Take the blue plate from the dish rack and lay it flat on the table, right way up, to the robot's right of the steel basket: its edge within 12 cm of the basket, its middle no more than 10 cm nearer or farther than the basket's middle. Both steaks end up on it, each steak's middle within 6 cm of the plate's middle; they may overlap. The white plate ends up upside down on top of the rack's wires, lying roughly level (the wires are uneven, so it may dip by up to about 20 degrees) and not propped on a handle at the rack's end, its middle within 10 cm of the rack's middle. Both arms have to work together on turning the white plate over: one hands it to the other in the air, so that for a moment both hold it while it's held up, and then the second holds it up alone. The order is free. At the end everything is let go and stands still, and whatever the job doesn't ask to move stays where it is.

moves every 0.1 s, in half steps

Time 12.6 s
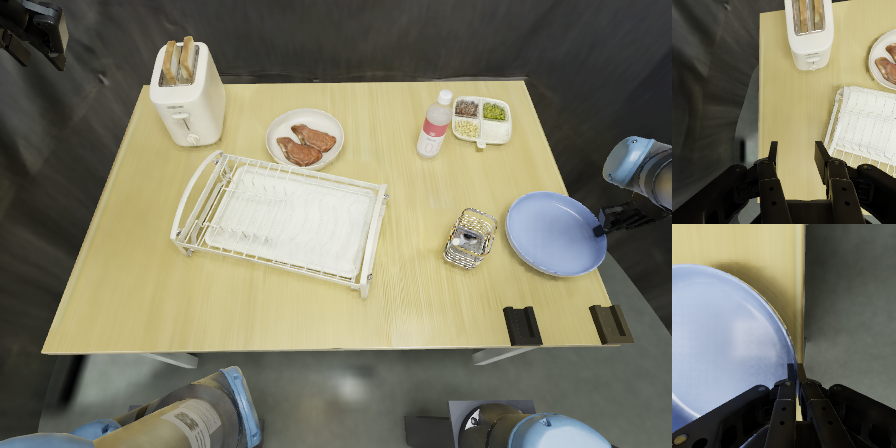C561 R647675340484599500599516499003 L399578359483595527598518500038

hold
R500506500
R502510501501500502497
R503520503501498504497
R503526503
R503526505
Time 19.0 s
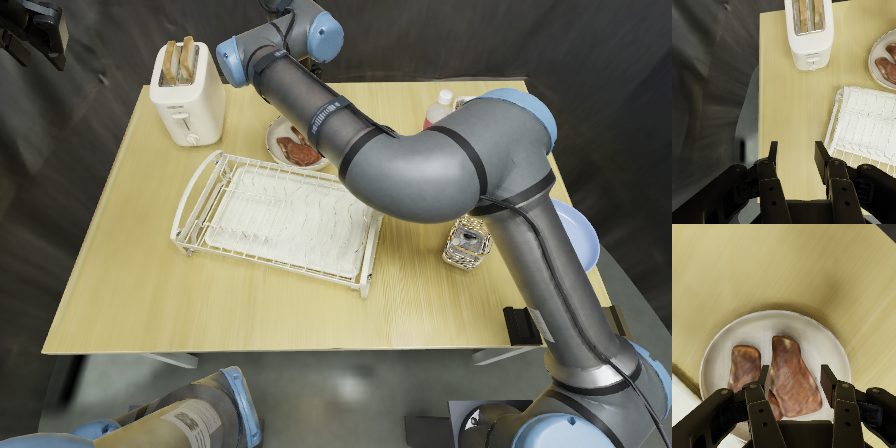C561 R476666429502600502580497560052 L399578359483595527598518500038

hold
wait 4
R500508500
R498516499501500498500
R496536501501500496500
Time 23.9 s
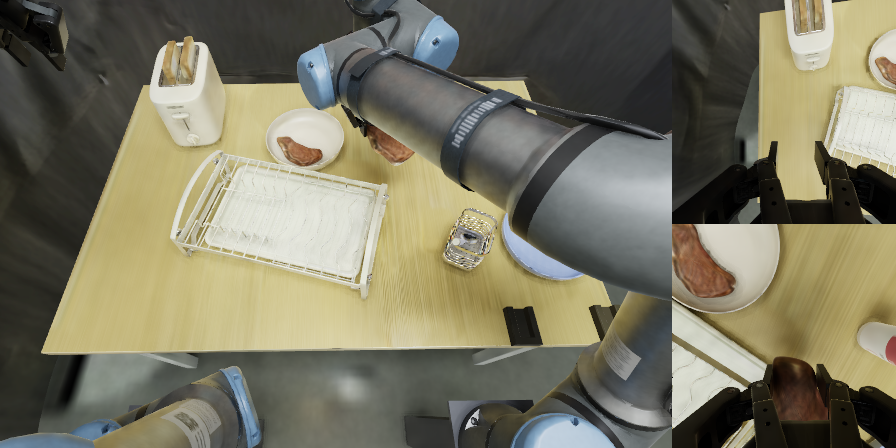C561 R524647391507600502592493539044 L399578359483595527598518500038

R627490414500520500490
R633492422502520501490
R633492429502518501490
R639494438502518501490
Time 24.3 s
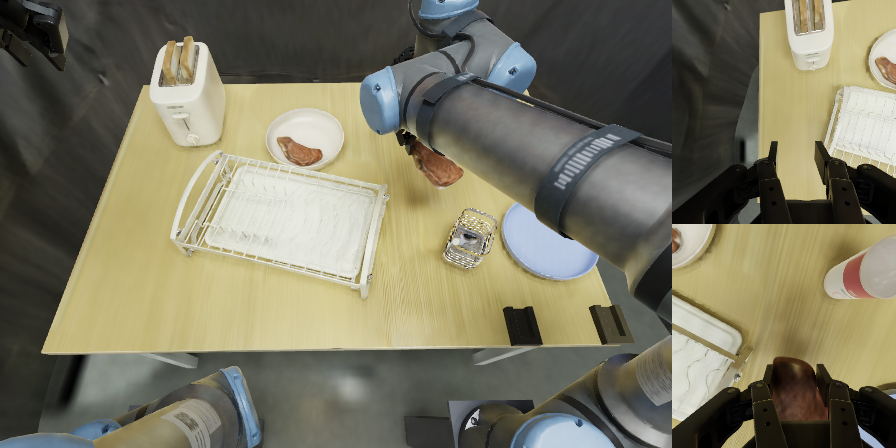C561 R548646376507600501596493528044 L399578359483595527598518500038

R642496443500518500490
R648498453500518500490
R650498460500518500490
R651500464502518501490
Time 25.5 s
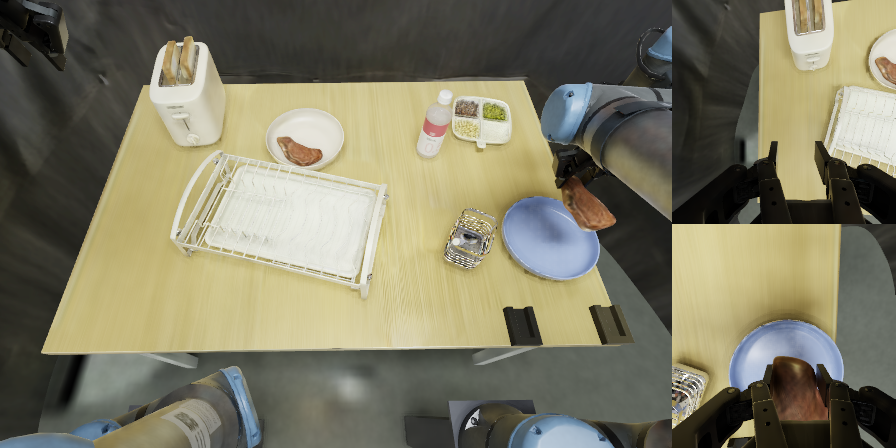C561 R625653357507600499600493496044 L399578359483595527598518500038

R545602485
R524598490
R517576492
R507538498
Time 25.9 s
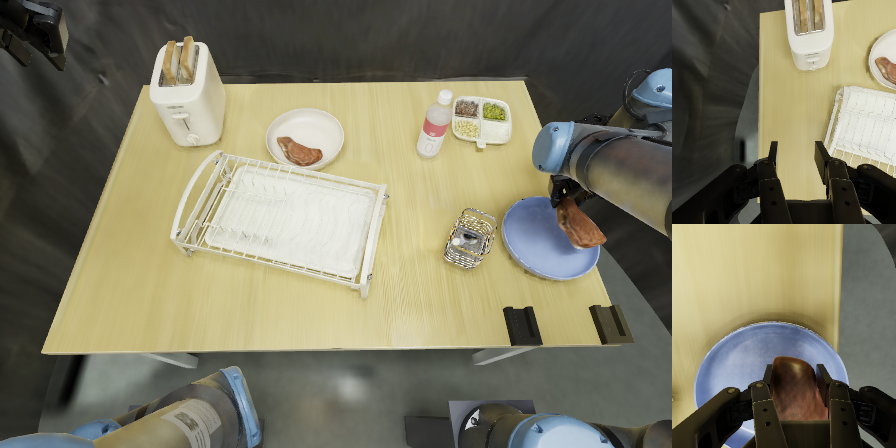C561 R629669355507600499600493496044 L399578359483595527598518500038

R502516499
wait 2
R500506500
R500512500
R502530501
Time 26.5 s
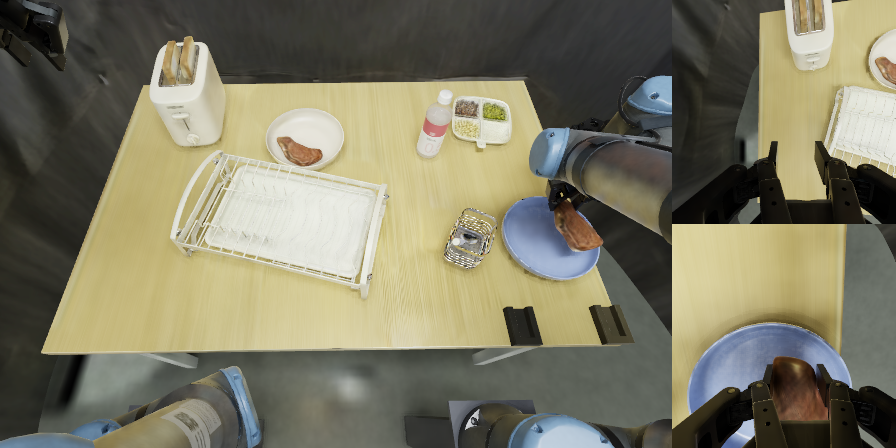C561 R630672355507600499600493496044 L399578359483595527598518500038

R501542502
R502546501
R500540500
R501530498
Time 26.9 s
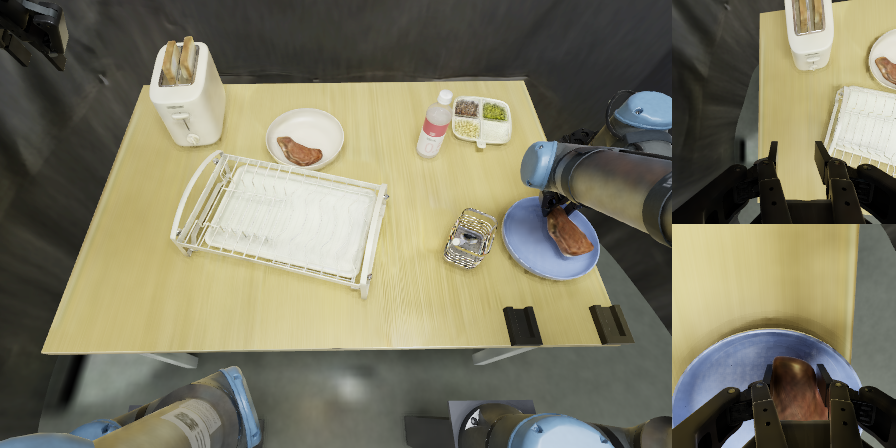C561 R630680355507600499600493496044 L399578359483595527598518500038

R500524500
R500514500
R500510500
R500504500500502500514
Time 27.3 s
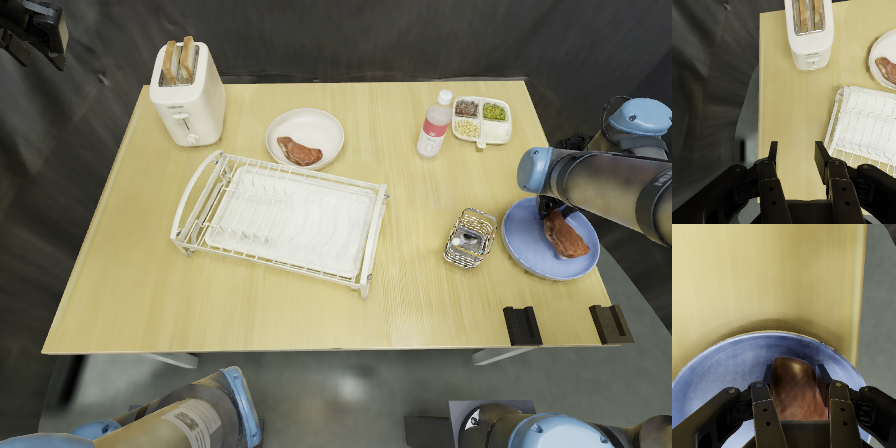C561 R630682355507600499600493496044 L399578359483595527598518500038

R500500500500502500509
R500498500500502500509
R500498500500500500507
hold
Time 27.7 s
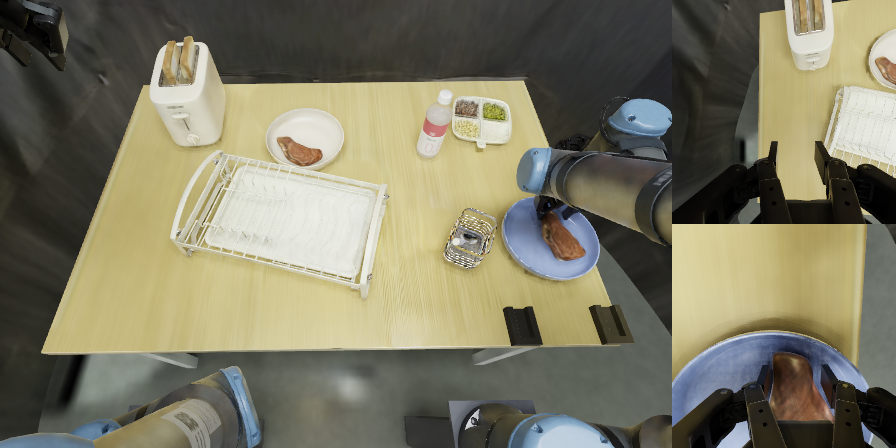C561 R630683355507600498600493495053 L399578359483595527598518500038

hold
hold
R499480502
R499464502
R495422503
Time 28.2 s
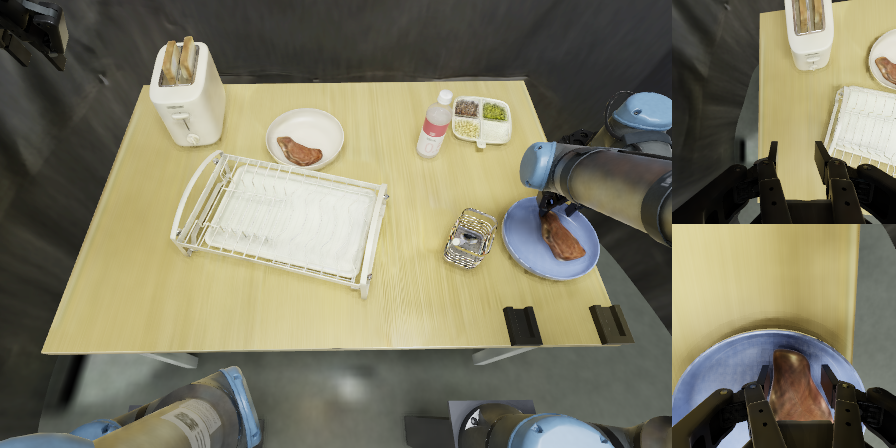C561 R629678355507600498600493495053 L399578359483595527598518500038

R493392502
R484370506
R479372507
R453394512500496500500
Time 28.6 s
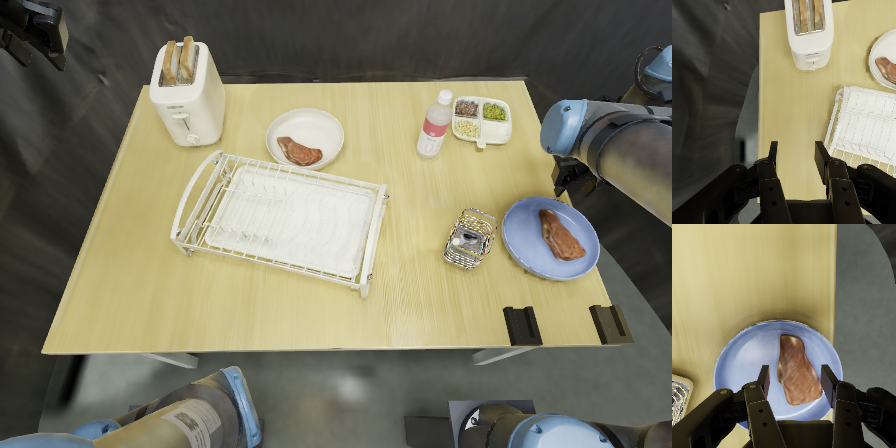C561 R626656356507600498600493495053 L399578359483595527598518500038

R431414516499492502500
R392452522499486504500
R372472527498484506500
R352490532498482506500
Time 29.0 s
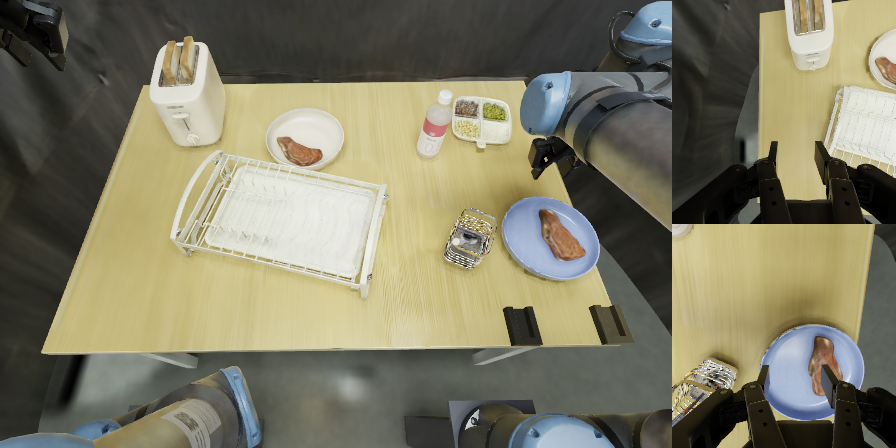C561 R607647360505600498600495504053 L399578359483595527598518500038

R348494531498482506500
R344496532498482506500
R344498532498482506500
R347498535498482506500
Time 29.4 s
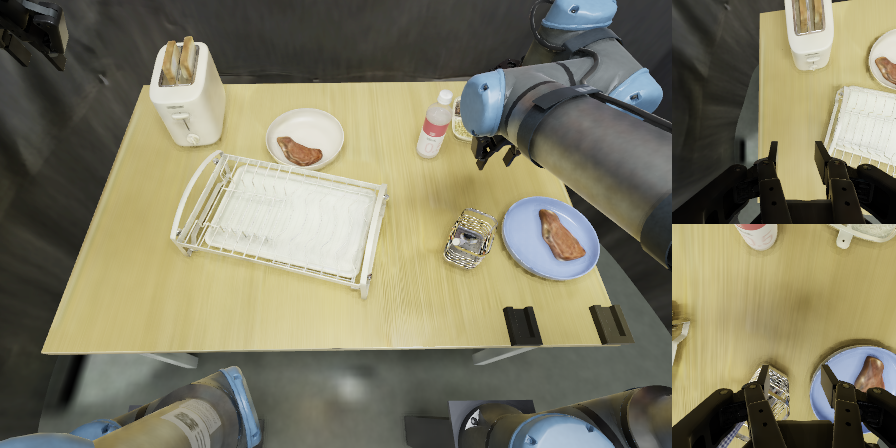C561 R578646366501600498599499516053 L399578359483595527598518500038

R349498538498482506500
R350500542498482506500
R351502546496482505500
R353504551496482505500
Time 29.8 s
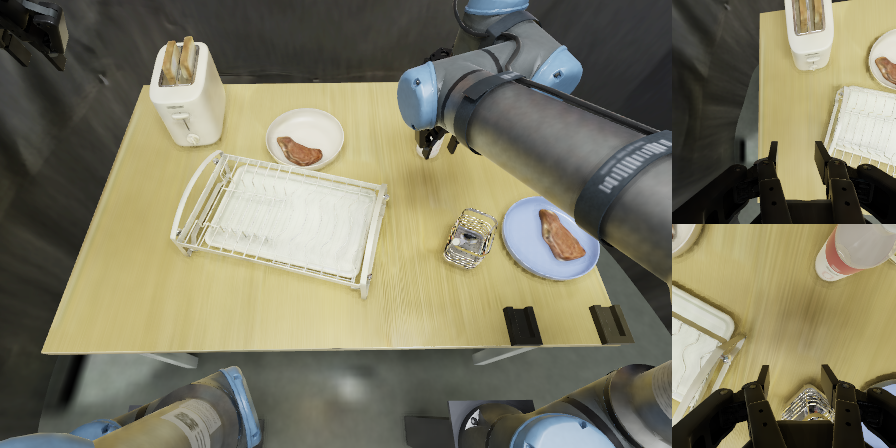C561 R550645374498600497596503527053 L399578359483595527598518500038

R354504556496482505500
R358506563498482506500
R359506567498482506500
R362508572498482506500
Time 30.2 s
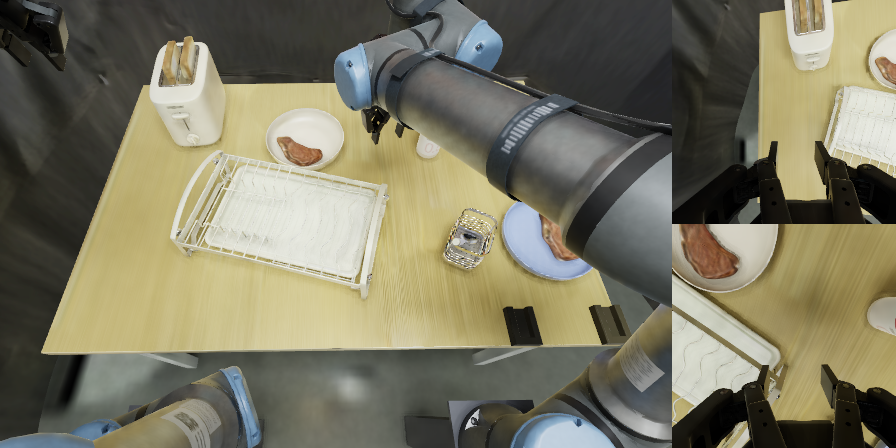C561 R524645386495600496592507538053 L399578359483595527598518500038

R362510574496482505500
R363512577496482505500
R363512577496482505500
R365512575499482504500
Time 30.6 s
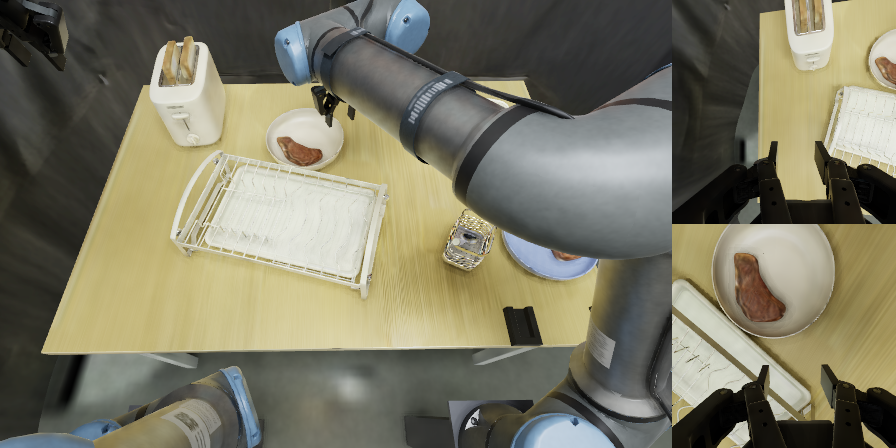C561 R499646401492599493587510548053 L399578359483595527598518500038

R365512575499482504500
R378528566499484504500
R391544559497486503500
R416578541498492501500
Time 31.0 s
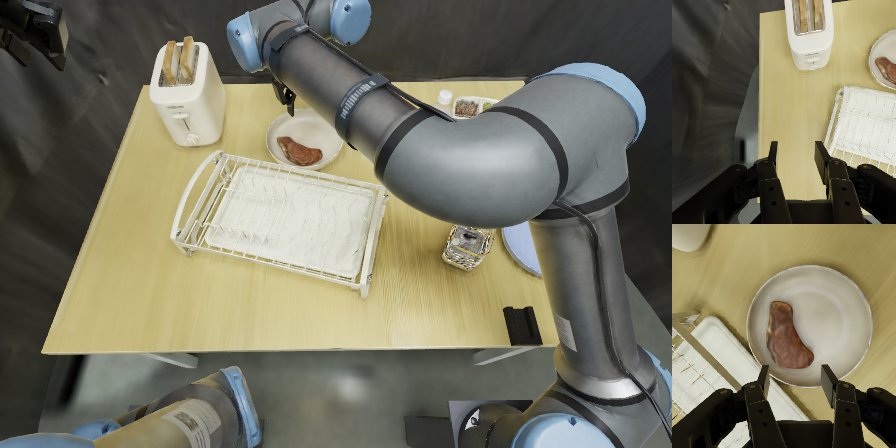C561 R477651413490599492582513556053 L399578359483595527598518500038

R431598533
R456596517
R470576512
R486542505
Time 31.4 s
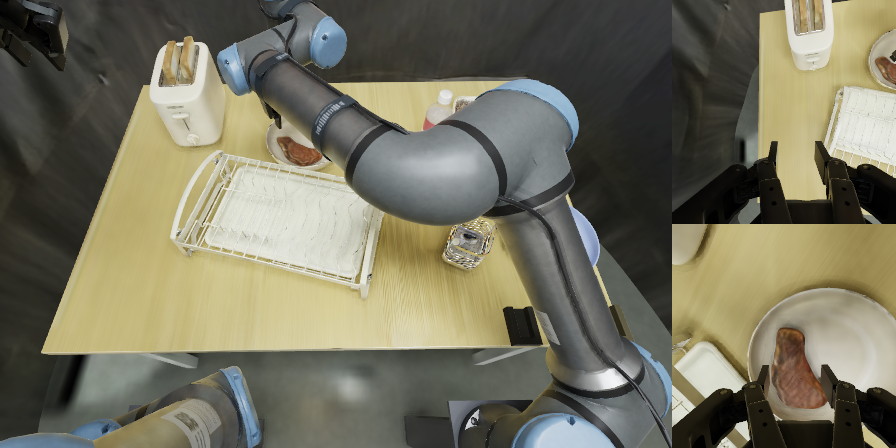C561 R469666416490599492581513557053 L399578359483595527598518500038

R496522501
R498506499
R500506500
R500506500
R500504500
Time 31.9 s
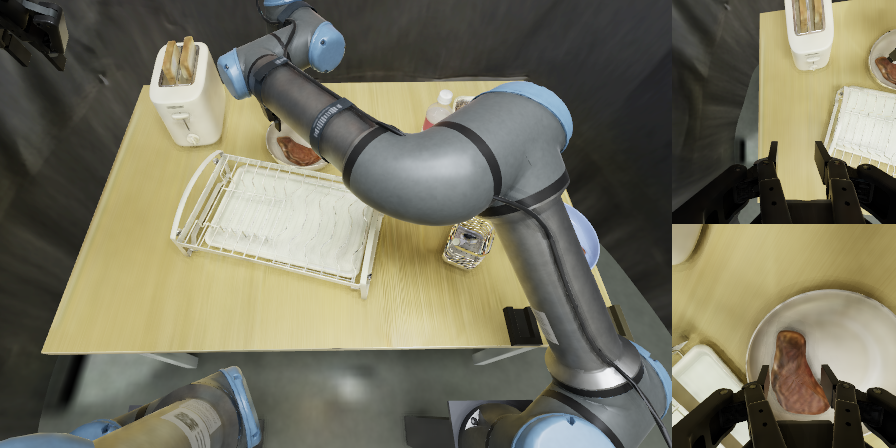C561 R468667416490599492581513557053 L399578359483595527598518500038

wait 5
R498510499
R494522498500502500500
R488548497500506500500
R485566494500510500500
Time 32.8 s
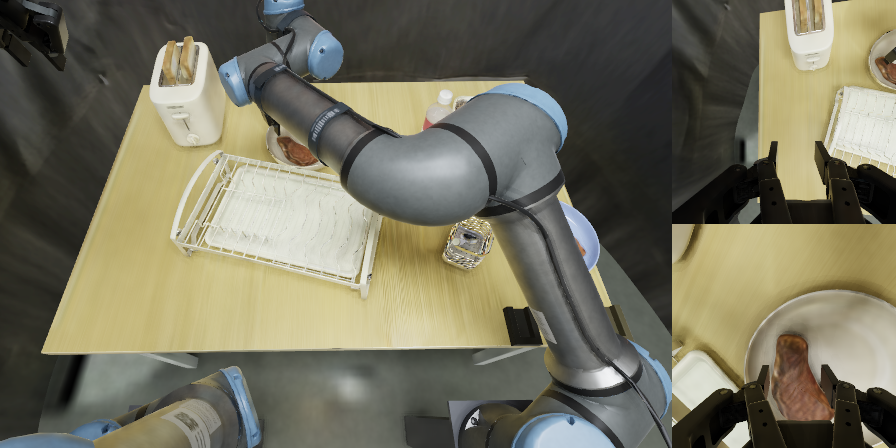C561 R467671416490599492582513556053 L399578359483595527598518500038

R489568495500508500500
R495558496
R500538500
R501526498
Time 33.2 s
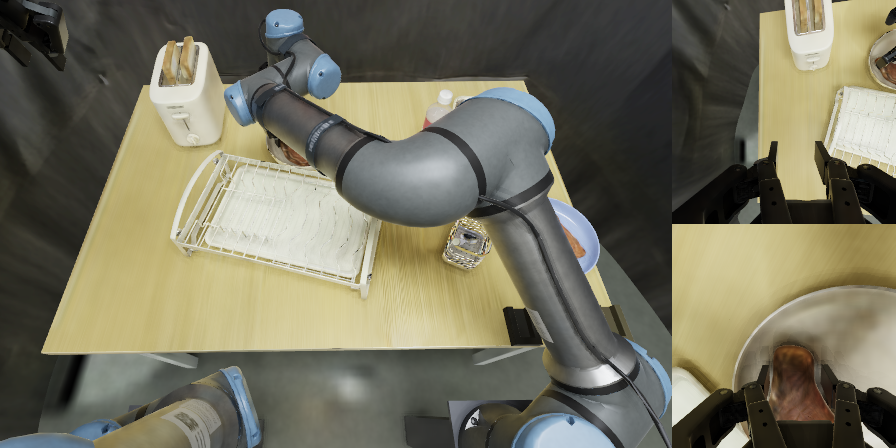C561 R466682416490599492584513553053 L399578359483595527598518500038

R500514500
R501512498
R501512498
R501510498
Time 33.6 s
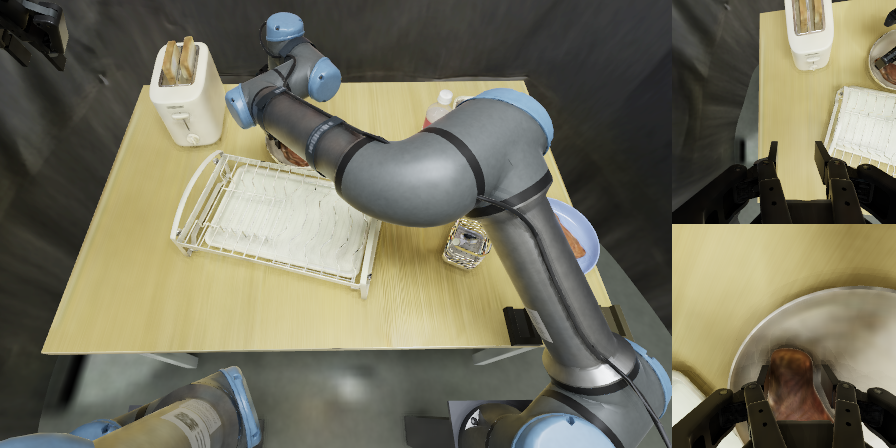C561 R466684416489599492584513553053 L399578359483595527598518500038

R501508498
R501506498
R501504498500500500460
R502502499500500500460
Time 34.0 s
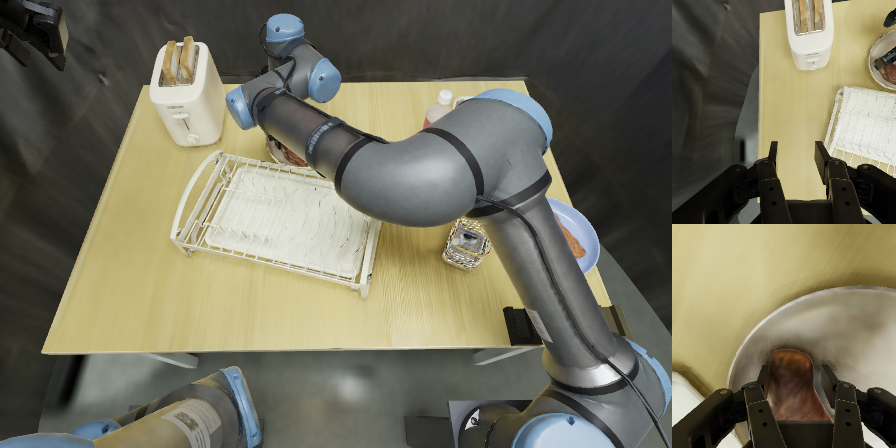C561 R466684416489599492584513553051 L399578359483595527598518500038

R502502499500500500460
R502502499500500500460
R502502499500500500460
R502502499500500500460
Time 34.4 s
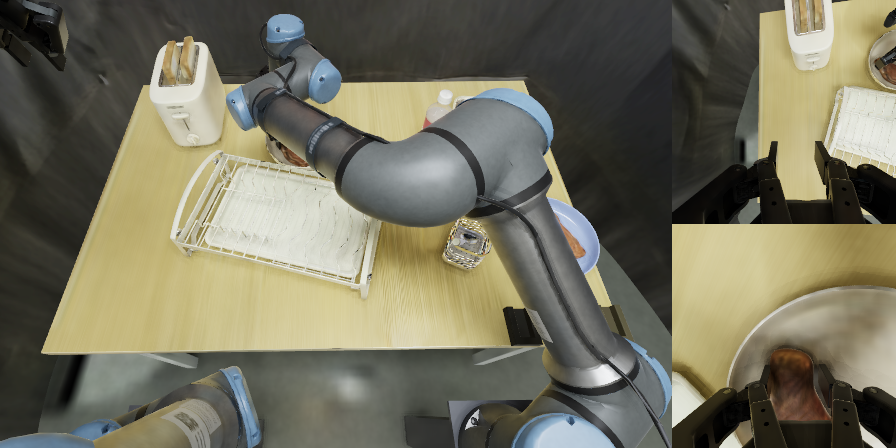C561 R466684416489599493584513553048 L399578359483595527598518500038

R502484499498500499460
R502468499
R502422499
R502388501
